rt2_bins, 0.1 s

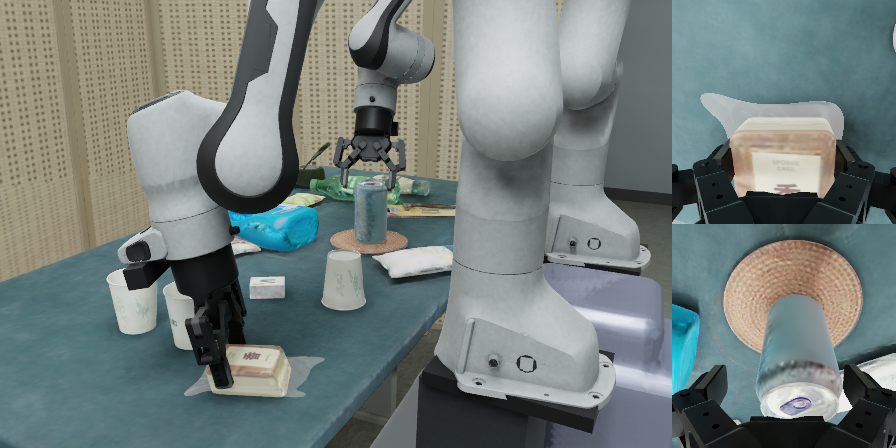R 373 -118 117, -13 42 -90, -95 -32 -1, 85. L 266 452 26, -19 -8 -98, 40 -92 0, 67. Camera -196 990 428, 48 -83 -30, -86 -50 0

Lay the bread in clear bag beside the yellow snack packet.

0 129 127 136 128 128 123 0 128 128 129 128 128 128 53
